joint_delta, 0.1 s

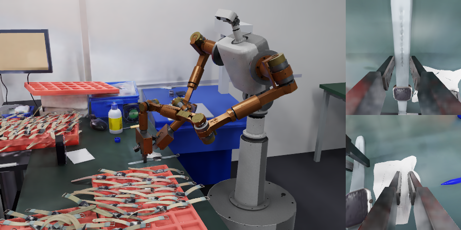R joints 156 -108 -121 -69 -27 92 67, 482 -5 21, 66 -19 -72, -29 -96 -2, 8. L joints 2 90 -23 -56 -59 87 -66, 538 67 12, 1 0 -100, 0 -100 0, 20. Camera 968 1679 860, -32 -88 -34, -94 34 0

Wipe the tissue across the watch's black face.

R498499501502499504501499 L500500500500500500500497
